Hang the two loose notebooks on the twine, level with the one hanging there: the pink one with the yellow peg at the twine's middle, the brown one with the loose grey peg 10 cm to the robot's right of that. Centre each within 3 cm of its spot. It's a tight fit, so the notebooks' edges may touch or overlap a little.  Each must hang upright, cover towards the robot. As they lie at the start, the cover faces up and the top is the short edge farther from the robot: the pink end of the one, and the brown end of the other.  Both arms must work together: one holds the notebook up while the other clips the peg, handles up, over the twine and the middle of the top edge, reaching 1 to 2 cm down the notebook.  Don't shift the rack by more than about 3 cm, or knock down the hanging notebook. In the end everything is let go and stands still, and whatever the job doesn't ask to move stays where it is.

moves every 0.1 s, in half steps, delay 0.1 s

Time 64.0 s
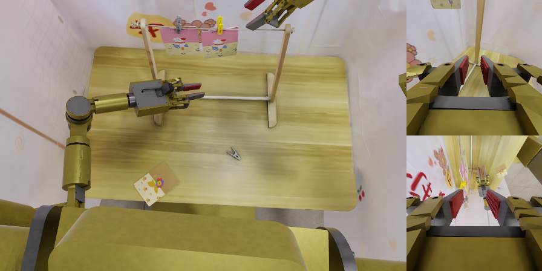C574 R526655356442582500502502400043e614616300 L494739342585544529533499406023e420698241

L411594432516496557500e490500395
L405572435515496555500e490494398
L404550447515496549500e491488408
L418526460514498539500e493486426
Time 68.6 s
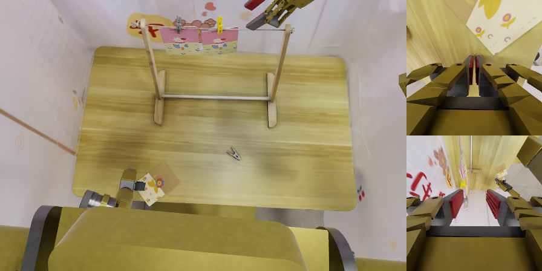C574 R526655356442582500502502400043e614616300 L436787291487590542481539410004e418683189

L500502500
L500502498
L502502498e477512510
L502502496e469516513
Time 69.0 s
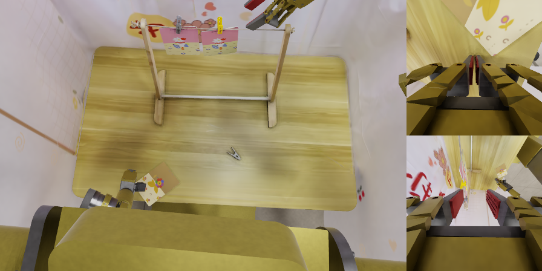C574 R526655356442582500502502400043e614616300 L436788290487590542481539410004e413685191

L500502500
L502502498
L502502498
L502504498e481510510
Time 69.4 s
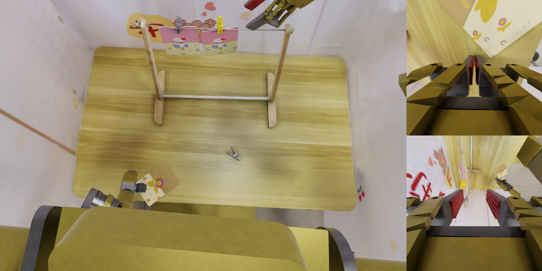C574 R526655356442582500502502400043e614616300 L436788290487590542480539410004e409687192

L500504496e477512512
L500500500
hold
L500498500
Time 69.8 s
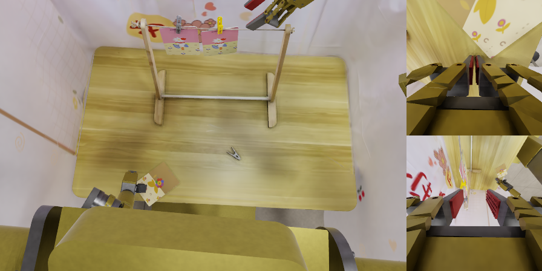C574 R526655356442582500502502400043e614616300 L436788290487590542480539410004e407687192

L500496498
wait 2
L503502494
L509504487
L512504479500496500500
L513502473500494498500
L517500466500494498500e495494488
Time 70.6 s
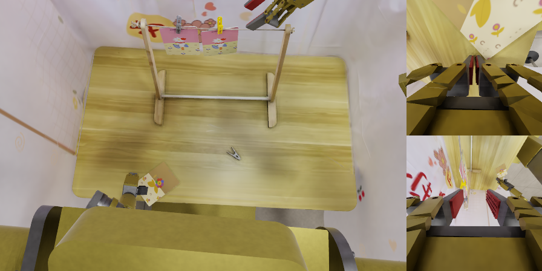C574 R526655356442582500502502400043e614616300 L438788287486589543482540410004e408686191

L516502462500492498500e493494489
L521500468502494496500
L521500466502492496500
L523500464500492498500
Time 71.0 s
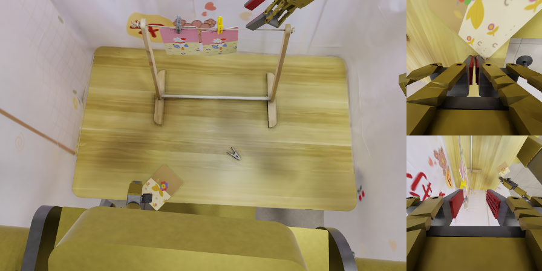C574 R526655356442582500502502400043e614616300 L442788280486589543489542410004e409684188

L525502463500492498500e504494496
L521502472500494498500e492502503
L518500482500496498500
L500500500500500500500
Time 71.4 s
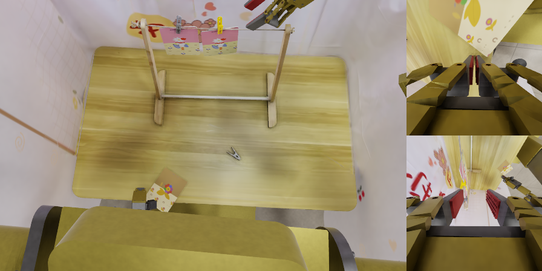C574 R526655356442582500502502400043e614616300 L445788274484589542495542409004e411682186

L500500500500500500500
L507500491
L500500500
L495500507
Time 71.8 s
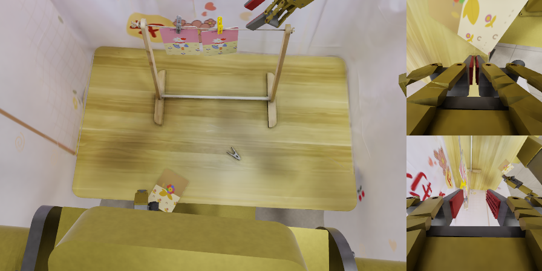C574 R526655356442582500502502400043e614616300 L446788274485590541495541409004e412681186

hold
hold
hold
L504500498
L510500495498502500500
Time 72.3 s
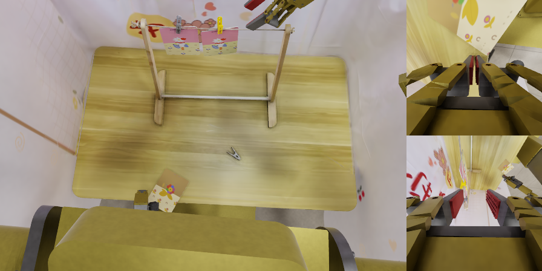C574 R526655356442582500502502400043e614616300 L445788274485590542495541409004e411681186

L513500491500500498500e487508507
L513500487502494496500e480508506
L515500486501494494500
L515500486501494492500
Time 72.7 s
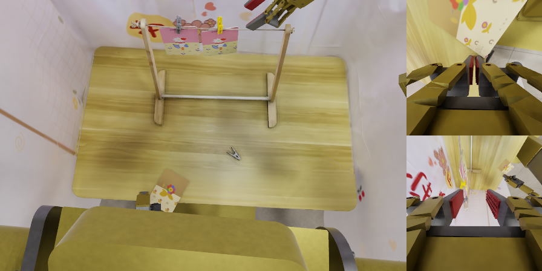C574 R526655356442582500502502400043e614616300 L448788272486590542499542409004e410682186

L511502489499494494500
L511502489500494496500
L507500493e486508505
L502500496e483510508
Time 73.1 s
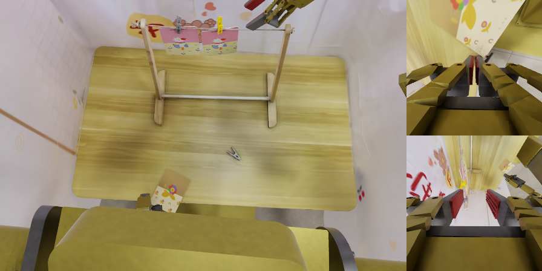C574 R526655356442582500502502400043e614616300 L451788269488590541504542409004e410682186

hold
hold
hold
L506502495500498496500
L513502491499494492500
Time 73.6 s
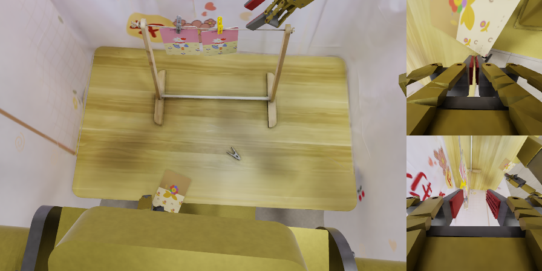C574 R526655356442582500502502400043e614616300 L451789269489591541505542409004e408682186

L519504486495490486500
L522506482488488481500
L528506481486486475500e473514511
L532508483487482473500e467516513
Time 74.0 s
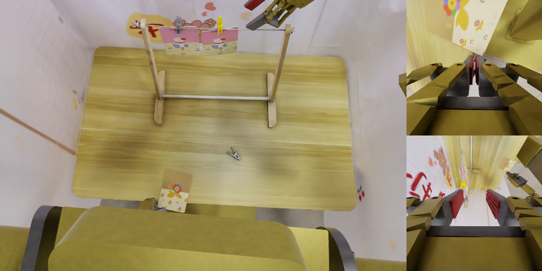C574 R526655356442582500502502400043e614616300 L457790264499595533518532407004e406683187

L531508487487482473500
L535508485487482473500
L535506487488480475500
L529504489486480477500
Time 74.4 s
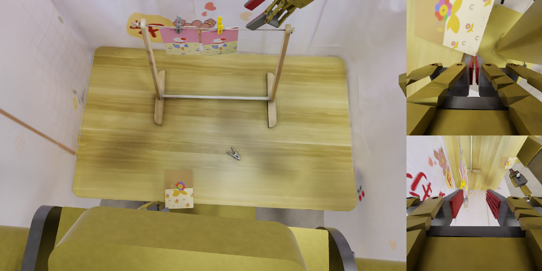C574 R526655356442582500502502400043e614616300 L465792261514596524537517409004e401685189

L514500495490488485500
L498496498495496494500
L484480502e495492486
L474464505e488488481
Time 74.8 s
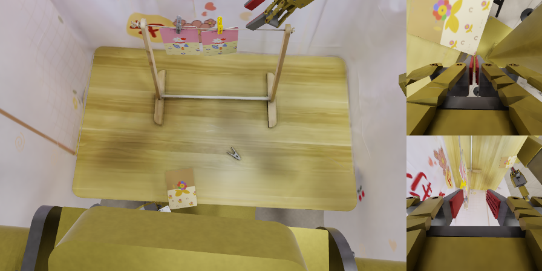C574 R526655356442582500502502400043e614616300 L466790261520596521544510411004e398686189

L478460502502498500516
L482464502502500500516
L486470501500500500522
L490476501500500500513
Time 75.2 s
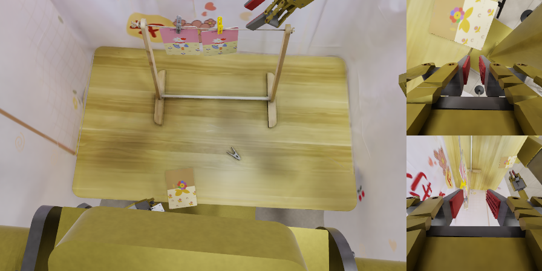C574 R526655356442582500502502400043e614616300 L461782261520596521544510411021e396684186

L496488500500500500508
hold
hold
hold
